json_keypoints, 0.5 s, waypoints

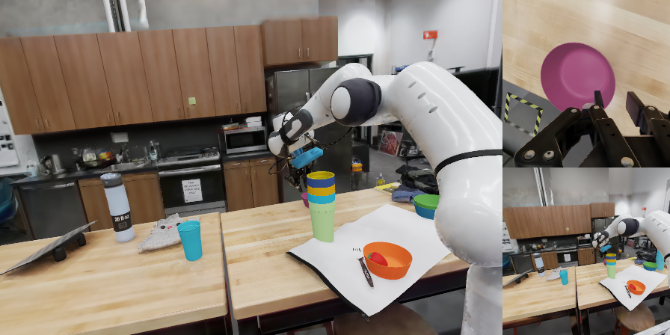R 760 -30 101, 6 -27 -96, -19 94 -28, 34. Camera -222 447 479, 94 -24 -24, -27 -96 -10
{"arm": {"points": [753.1, 2.0, 216.3, 764.9, -55.6, 108.3, 754.6, -5.2, 93.6]}}

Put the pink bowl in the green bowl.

{"arm": {"points": [753.8, -4.6, 160.1, 764.8, -62.4, 52.2, 754.4, -11.8, 37.4]}}
